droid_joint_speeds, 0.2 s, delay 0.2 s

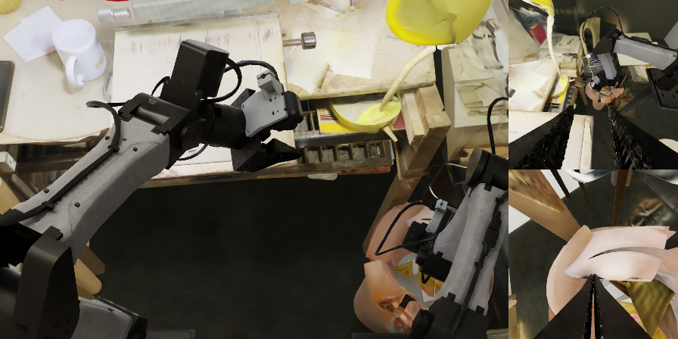R joints -26 180 59 66 -14 2, 331 -348 -318, 61 -3 -79, -32 -92 -21, 3. L joints -24 82 59 -26 44 40, 281 -24 190, 14 -83 -54, -99 -15 -3, 49. Camera -114 7 854, 46 3 -89, 2 -100 -2

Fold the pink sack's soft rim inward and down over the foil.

[0.15, -0.81, -0.53, -0.46, 0.64, -0.15, 0.96, 0.00, 0.00, 0.00, 0.00, 0.00, 0.00, 0.47]
